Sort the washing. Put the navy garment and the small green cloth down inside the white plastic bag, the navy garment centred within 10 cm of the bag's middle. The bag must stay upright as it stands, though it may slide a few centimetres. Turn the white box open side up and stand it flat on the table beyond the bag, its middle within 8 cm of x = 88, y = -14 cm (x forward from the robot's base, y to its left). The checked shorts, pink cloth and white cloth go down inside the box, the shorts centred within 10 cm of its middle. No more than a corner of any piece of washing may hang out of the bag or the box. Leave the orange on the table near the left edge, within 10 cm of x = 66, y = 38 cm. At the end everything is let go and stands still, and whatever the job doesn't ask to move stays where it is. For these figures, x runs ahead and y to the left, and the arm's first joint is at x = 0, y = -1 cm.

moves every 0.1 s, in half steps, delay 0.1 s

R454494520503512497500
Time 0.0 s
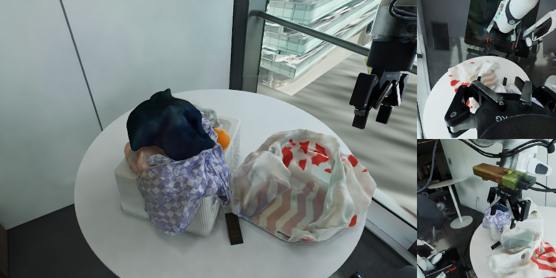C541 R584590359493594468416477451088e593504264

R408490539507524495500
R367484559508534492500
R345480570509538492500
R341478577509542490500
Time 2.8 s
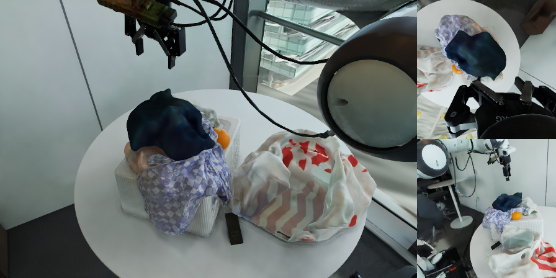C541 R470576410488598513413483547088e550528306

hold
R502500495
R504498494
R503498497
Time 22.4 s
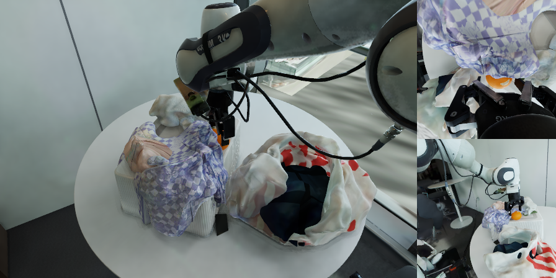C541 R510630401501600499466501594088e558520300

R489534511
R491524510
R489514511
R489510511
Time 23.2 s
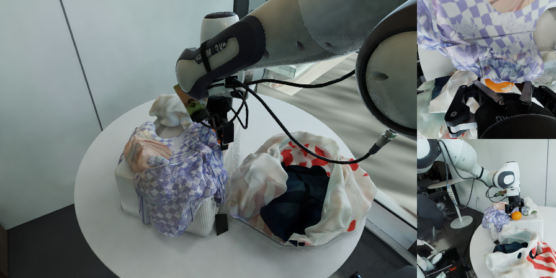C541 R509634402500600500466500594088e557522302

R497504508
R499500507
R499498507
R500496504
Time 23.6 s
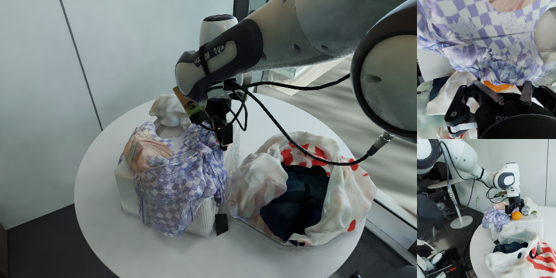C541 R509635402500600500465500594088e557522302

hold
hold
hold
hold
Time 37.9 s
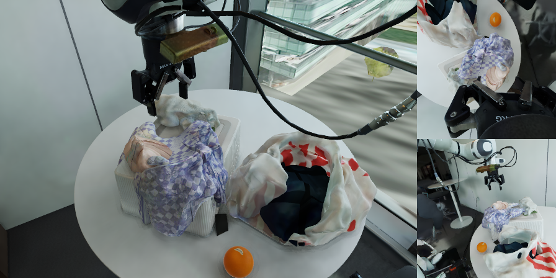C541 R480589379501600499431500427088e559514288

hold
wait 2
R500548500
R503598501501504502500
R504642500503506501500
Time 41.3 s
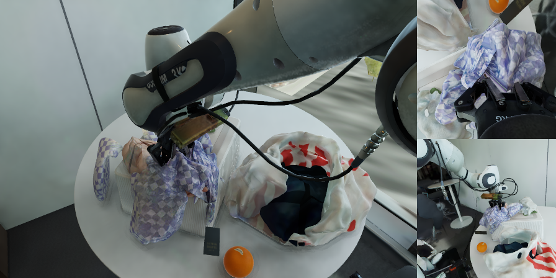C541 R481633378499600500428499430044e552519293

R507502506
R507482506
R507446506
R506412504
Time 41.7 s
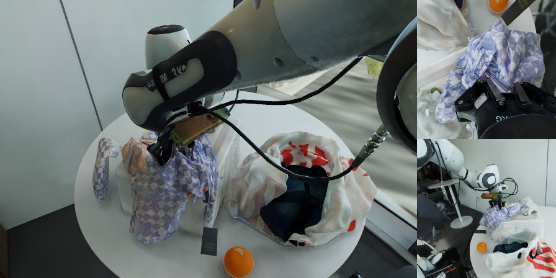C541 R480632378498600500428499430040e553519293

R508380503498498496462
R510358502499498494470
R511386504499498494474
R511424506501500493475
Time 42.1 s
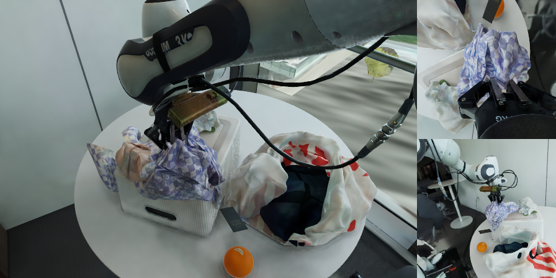C541 R480618377497600499429498430025e556516290

R513464505501500493475
R512488508501500493490
R512492508501500493490
R512492508501500493490
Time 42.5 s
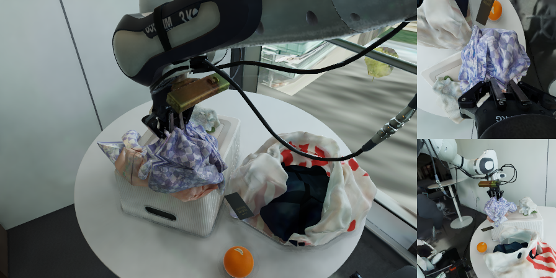C541 R480612377497600499429498429025e558514289

R508492508502502495490
R504492509
R501494506
R500496504
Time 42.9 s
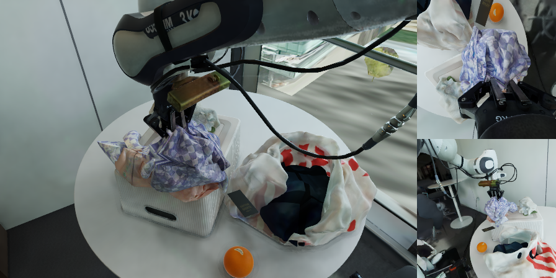C541 R482611378500600500429500430025e558514289

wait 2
R497502499
R497504499
R497502499
hold
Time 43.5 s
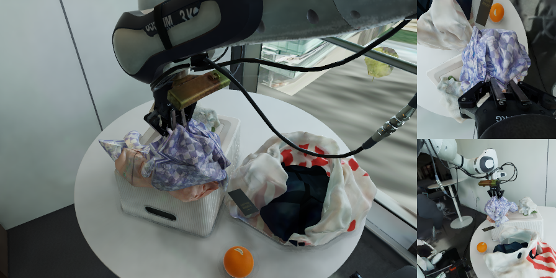C541 R482611378500600500429500430025e558515289

hold
hold
hold
R498448501
R498396501
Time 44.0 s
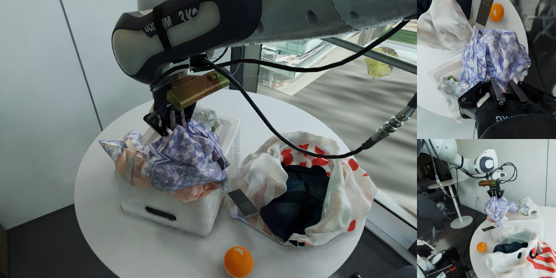C541 R481610378500600500429500430025e558514289

R506350504
R515322504
R541334519498488501490
R564356538498478501490
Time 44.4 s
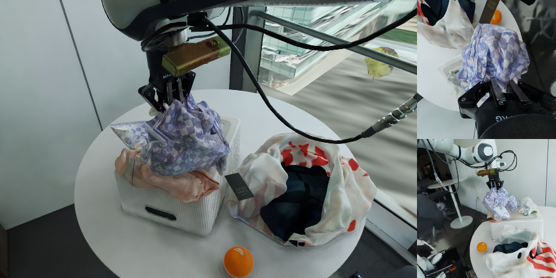C541 R482591380500600501429501430025e560513288

R595406564498460501490
R617444585498448501490
R630476597498440501490
R635492601498438501490
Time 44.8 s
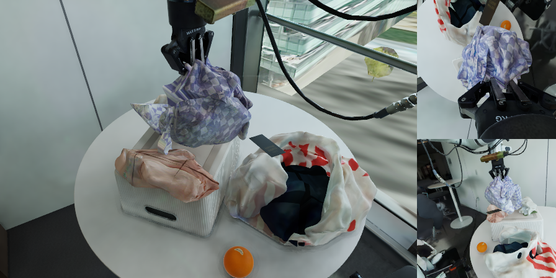C541 R495575389501600501441501419025e563513289

R633500602498436501490
R626502603496436502490
R624502601497436503490
R621500605497436503490
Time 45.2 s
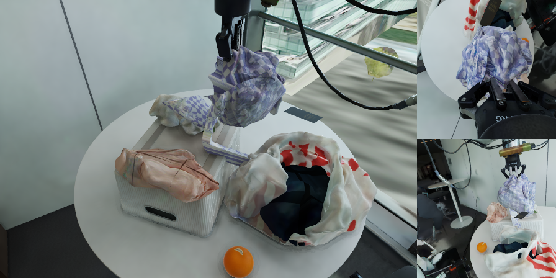C541 R518575404503600501467502405025e567514295

R619500606496436506490
R620498608496436506490
R619498610497436508490
R619500615497436508490
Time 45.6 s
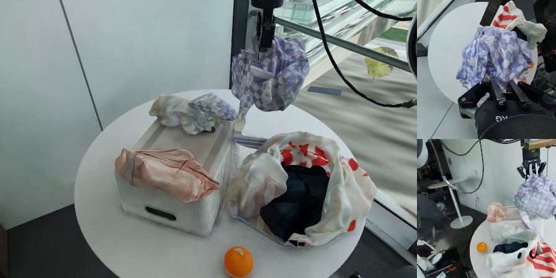C541 R539575418504600500497501400025e569518304

R620500618506436508490
R619500621514436507490
R619500621522436506490
R620496623527436506490
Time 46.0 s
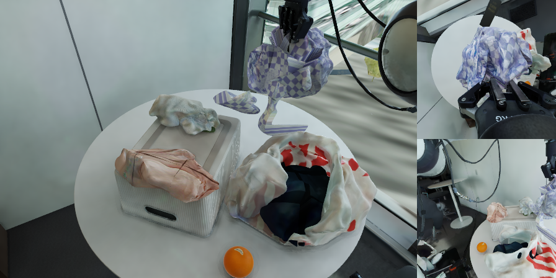C541 R560576433504600503526502404025e574526314

R612510620528434503490
R605524614527432502490
R586566598518448501490
R567602585512462503490
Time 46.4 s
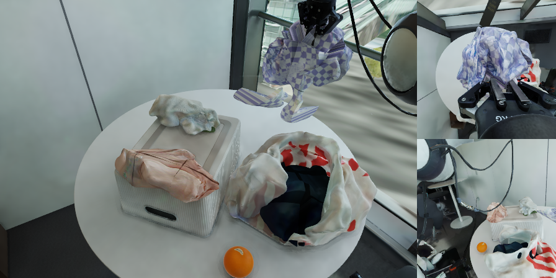C541 R579578448504599514554510417025e579531320

R537638560502478506490
R514658544495486509490
R498668527489490509490
R493670518487494510490
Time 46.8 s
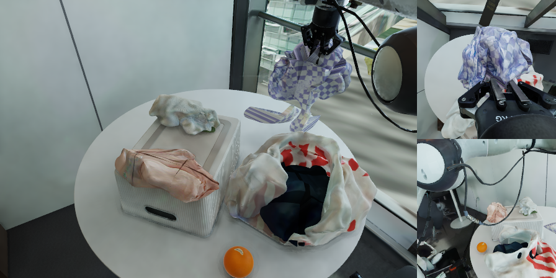C541 R587598454505599512563507422025e582539327

R494668516489496511490
R495666519492496512490
R498664520497496512490
R497666519498496512490
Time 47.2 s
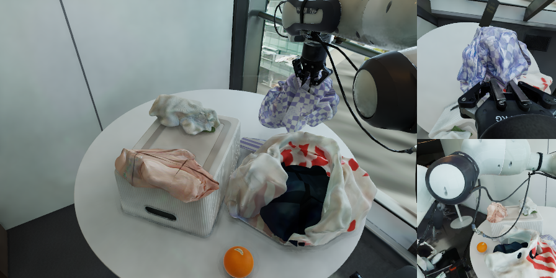C541 R586624454506600503563499423024e581549333

R497668519501498513490
R496668517501498513490
R496650517501498513490
R496632517504498514490
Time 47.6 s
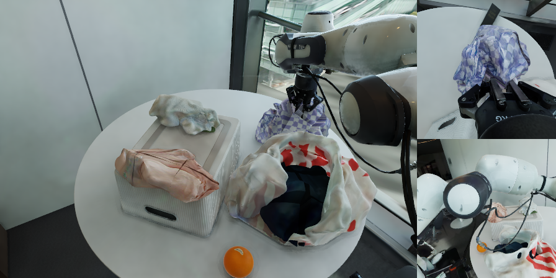C541 R586650454506600500564496423024e581559337

R496600521507498512490
R496576521510500513490
R498542520510500513490
R496518517508500514490
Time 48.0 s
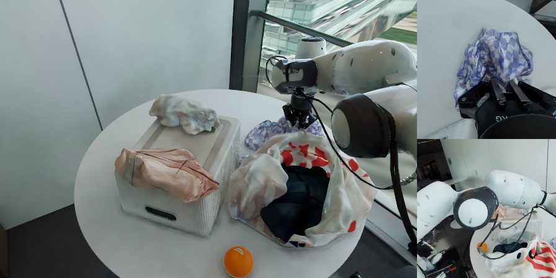C541 R587667454506600500564496423024e581568339

R496504515508500514490
R495498513506500513490
R495500513506500513490
R496500511506500513490
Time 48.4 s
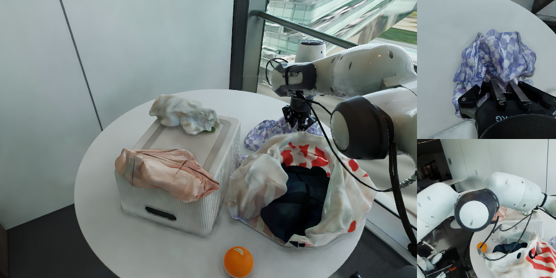C541 R587668455505600501564497423024e582569340

R498500510505500511490
R500500504503498507490
hold
hold
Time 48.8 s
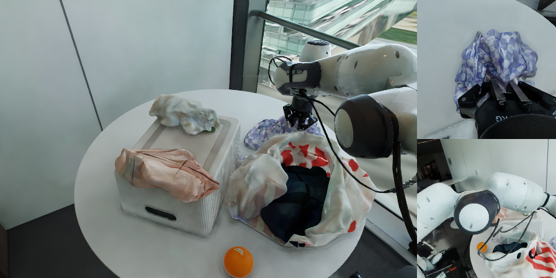C541 R587668457500600503564502423024e583569340

R497500497
R497500497
R498500496
R500500496
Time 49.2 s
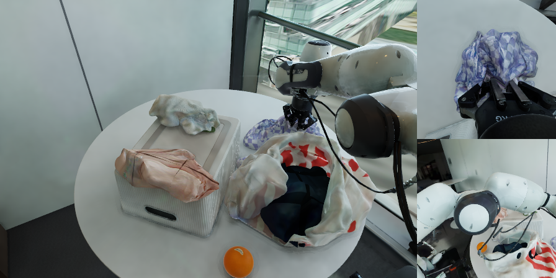C541 R586669457499600504565503424024e583569340

R500500496
R500500496
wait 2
R501496497
R504496498
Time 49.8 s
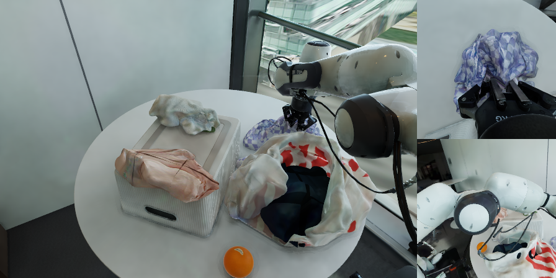C541 R586669457499600503565503424024e583569340

R504496498
R504496498
hold
hold
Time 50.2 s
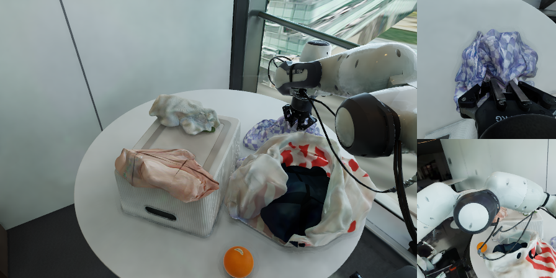C541 R586668456499600503565503424024e583568340

hold
hold
hold
hold
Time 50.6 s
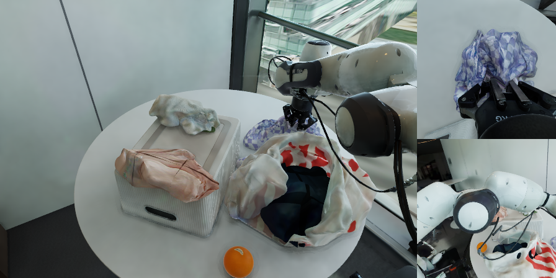C541 R586668456500600503565503424024e583568340

hold
R501500502500502500540
R501498502500502500540
R501498502500502500540
R499498503500500500540
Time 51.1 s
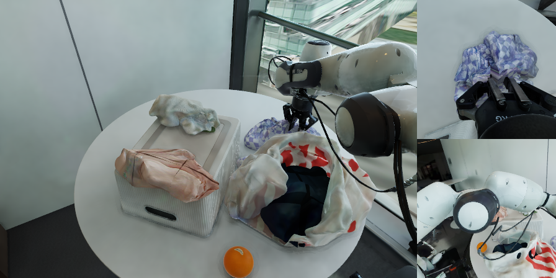C541 R586668456500600503565502424038e583568340

R498498501500500500540
R498500501500500500536
R498500501500500500526
R498500501500500500517
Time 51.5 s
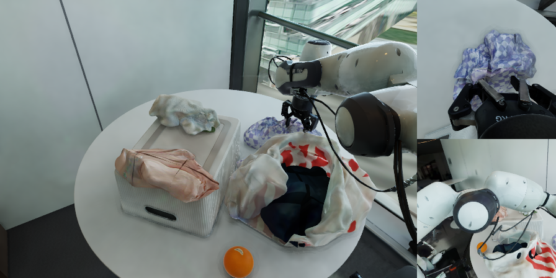C541 R586668456500600503565503424076e583568340

R498500501500500500507
hold
hold
hold
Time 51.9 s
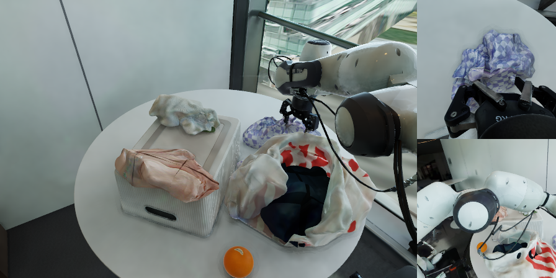C541 R586668456500600503565503424088e583567339

R500446500
R500392500
R501344497
R502316490
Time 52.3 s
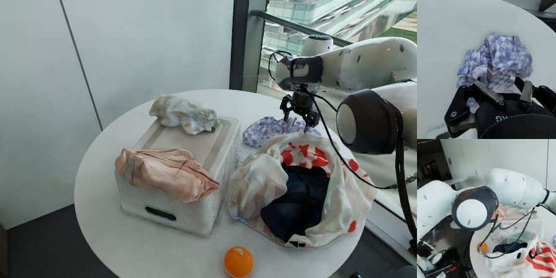C541 R586661458500600505565504424088e583564339

R499310483497502499500
R498316479499502498500
R474340465497510497500
R452360453492518497500
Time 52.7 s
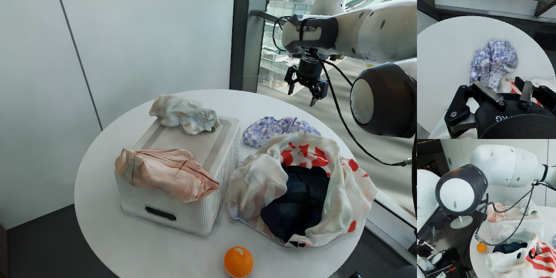C541 R585632458499600507564506424088e583552334

R417398433490534498500
R394428419491548499500
R375458406493556499500
R369476391493560499500
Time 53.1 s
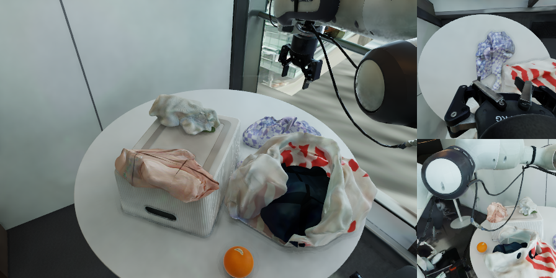C541 R571615452499600505551505414088e578542329

R367482387493562499500
R367484387495562498500
R370484390497562499500
R372482394499562498500
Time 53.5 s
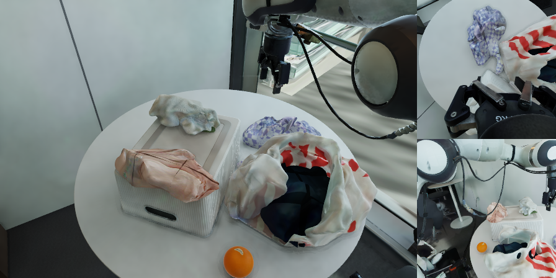C541 R547611438499600502522502403088e570532319

R373482396499562498500
R374482397499562498500
R373482402501562497500
R372482405501562497500
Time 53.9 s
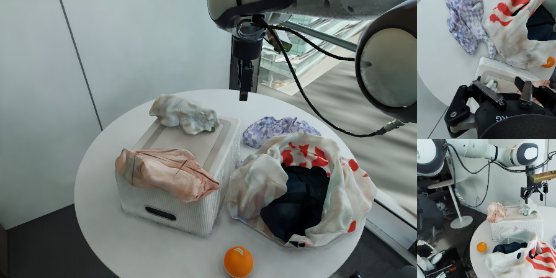C541 R524608423499600500491500400088e563525310

R371482407501562497500
R370482410501562497500
R371480412501562497500
R372480413501562497500
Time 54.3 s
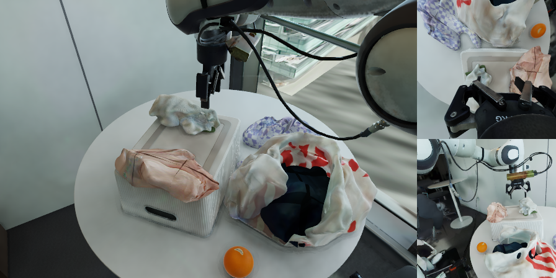C541 R501605409499600500461500408088e558522303

R371480412499562498500
R371480412498562496500
R414484441498544496500
R457488471498526496500
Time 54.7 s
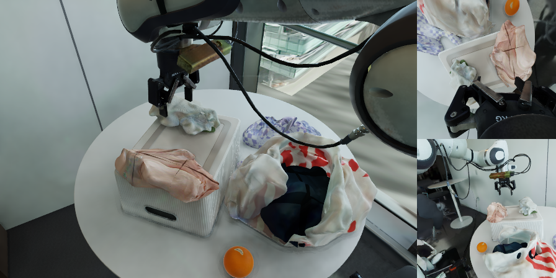C541 R480602395498600500435499424088e553522298

R493494499498514496500
R511500511498508496500
R514500512498504494500
R510500509
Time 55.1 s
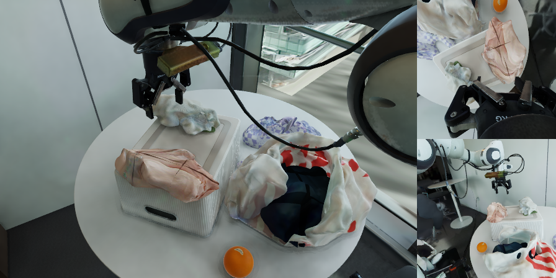C541 R476601392498600500429499429088e551522297

R505500507
R499502507
R496504506
R497504503
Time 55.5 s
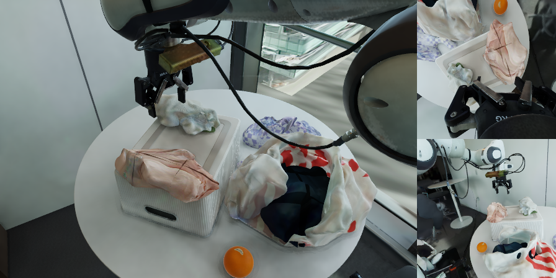C541 R477600392500600499429500430088e551522298

R498502501
hold
hold
hold
